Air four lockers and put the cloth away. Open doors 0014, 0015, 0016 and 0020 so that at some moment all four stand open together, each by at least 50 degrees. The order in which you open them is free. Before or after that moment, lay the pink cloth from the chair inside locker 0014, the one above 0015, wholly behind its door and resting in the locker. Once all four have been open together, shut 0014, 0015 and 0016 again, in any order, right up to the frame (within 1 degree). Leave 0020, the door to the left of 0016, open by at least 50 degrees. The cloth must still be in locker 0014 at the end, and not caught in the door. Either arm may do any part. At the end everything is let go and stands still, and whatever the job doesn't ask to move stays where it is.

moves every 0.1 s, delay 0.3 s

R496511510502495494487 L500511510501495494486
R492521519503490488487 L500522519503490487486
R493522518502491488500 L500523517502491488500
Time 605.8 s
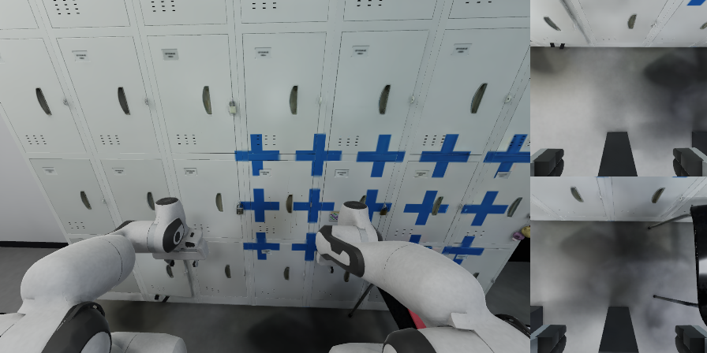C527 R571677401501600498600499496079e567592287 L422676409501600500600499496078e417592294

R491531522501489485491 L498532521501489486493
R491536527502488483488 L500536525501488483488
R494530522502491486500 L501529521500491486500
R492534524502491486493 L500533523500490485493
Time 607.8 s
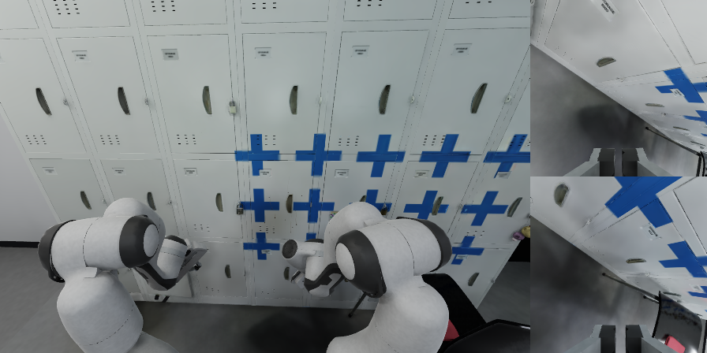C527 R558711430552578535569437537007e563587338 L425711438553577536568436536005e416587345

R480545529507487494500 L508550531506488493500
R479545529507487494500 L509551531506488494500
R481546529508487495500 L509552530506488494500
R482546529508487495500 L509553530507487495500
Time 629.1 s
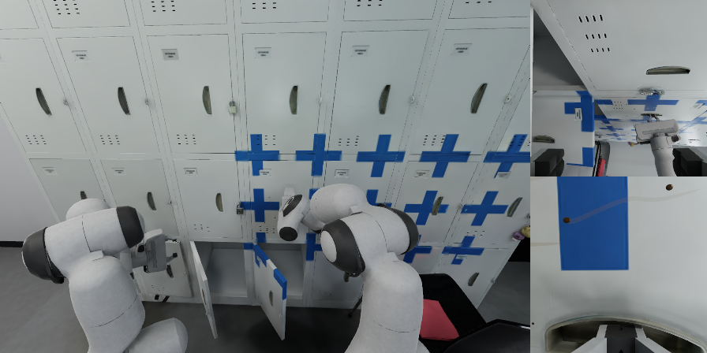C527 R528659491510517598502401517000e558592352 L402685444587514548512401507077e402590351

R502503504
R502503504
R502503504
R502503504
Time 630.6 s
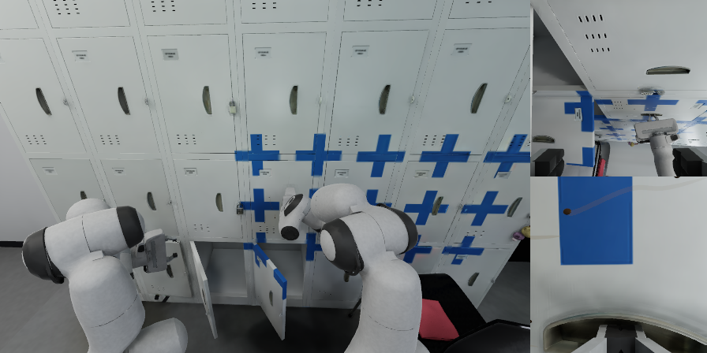C527 R529660492509518598502402517000e558592353 L402685444587514548512401507077e402590351

R509500500
R512500500
R514500499
R516500497
R517500492500505500500
R517500487500508500500
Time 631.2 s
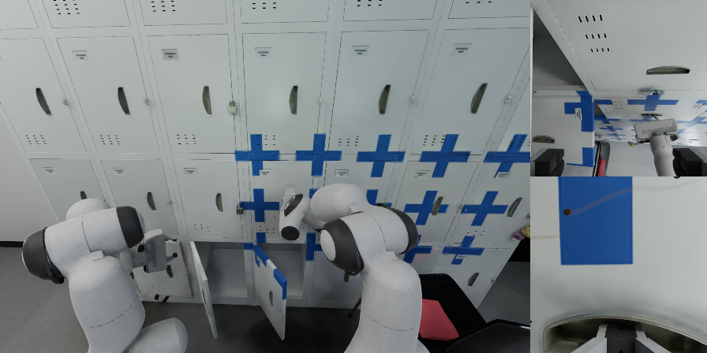C527 R529660492509517598502402517000e559592353 L402685444587514548512401507077e402590351

R516500479500513500500
R516500471500517499500
R513501458499521498500
R510501447498524498500
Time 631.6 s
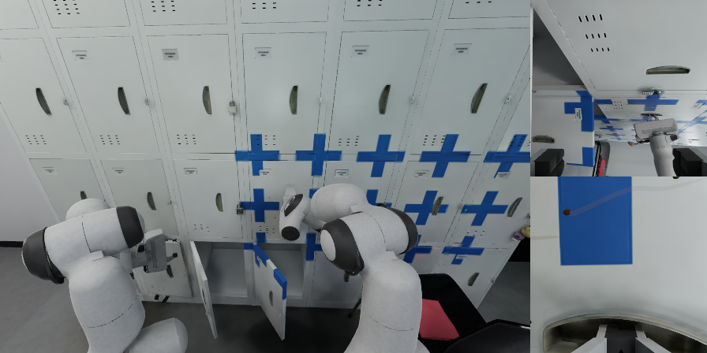C527 R529660492510517598503401517000e558592353 L402685444587514548512401507077e402590351

R506501440498525497500
R502501437497525497500
R498501438497525497500
R494501440497525497500
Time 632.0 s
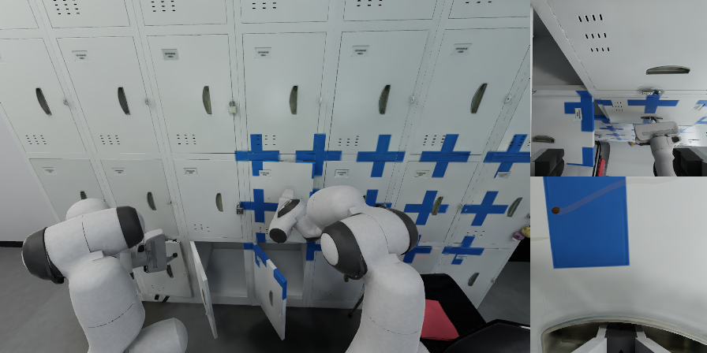C527 R529660486528516595508401515000e557591350 L402685444587514548512401507077e402590351

R491500443497524497500
R488500445496523497500
R485500448496523497500
R484500452496523497500
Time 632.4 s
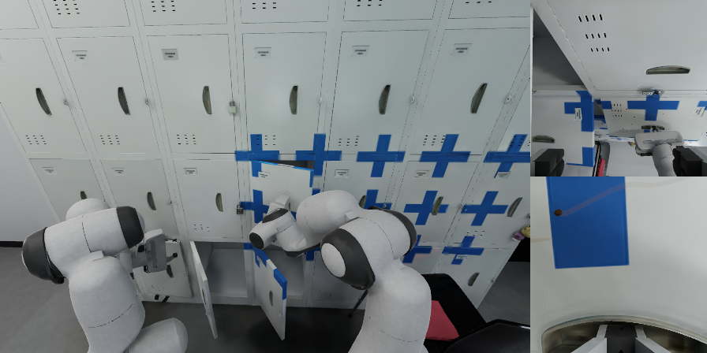C527 R525660473550516585512401512000e555590345 L402685444587514548512401507077e402590351

R483500457496524497500
R483500461495524496500
R491500470495519496500
R491500472495517496500
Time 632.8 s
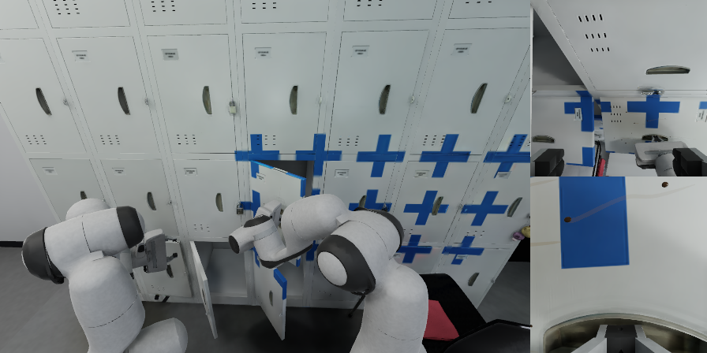C527 R517660461565517574515402509000e550590344 L402685444587514548512401507077e402590351

R490500473495516497500
R488500472495515498500
R489500473495513497500
R490500477495510497500
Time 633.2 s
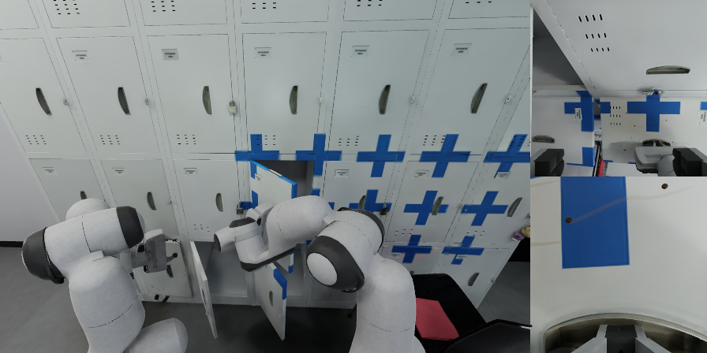C527 R511660456576517562516401507000e545593348 L402685444587514548512401507077e402590351

R491500481495509497500
R492500486495507498500
R493500490495505498500
R492500493495504498500
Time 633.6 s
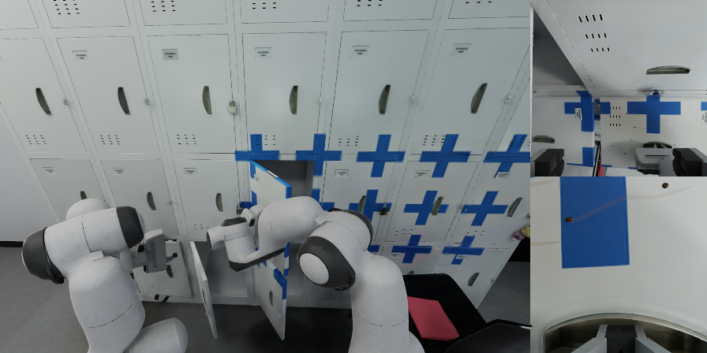C527 R508660453582516555516401505000e541596351 L402685444587514548512401507077e402590351

R492500494495503498500
R492499495494503498500
R493499494494502498500
R493499493494502498500
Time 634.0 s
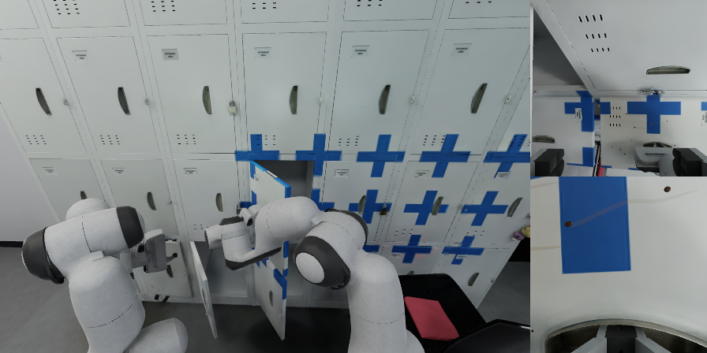C527 R506660454584516552516401505000e539597353 L402685444586514548512401507077e402590351

R492499493495501499500
R492499493495501499500
R492499493495501499500
R492499493495501499500
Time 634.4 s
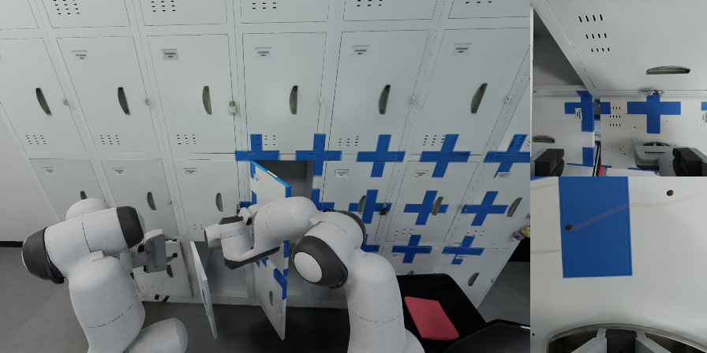C527 R506660454584516551516401505000e538598354 L402685444586514548512401507077e402590351

R493499493496501499500
R495499495497500499500
R499499496
R502499498
